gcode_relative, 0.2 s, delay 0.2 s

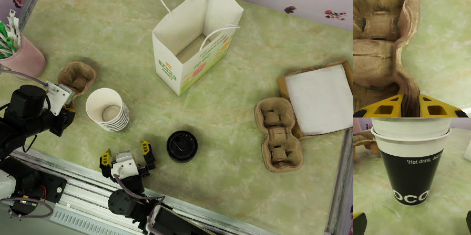R 176 63 54, 81 53 -24, 56 -83 3, 92. L 225 259 62, 52 -13 -84, -22 -97 1, 12. Camera 116 -116 888, 22 8 -97, 31 -95 -1

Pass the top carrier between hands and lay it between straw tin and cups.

T1 G91 G1 X0.0 Y-0.1 Z0.5 A0.1 B-0.1 C0.2 S92.8
T2 G91 G1 X-0.1 Y-0.1 Z-0.3 A-0.3 B-0.3 C0.0 S10.6
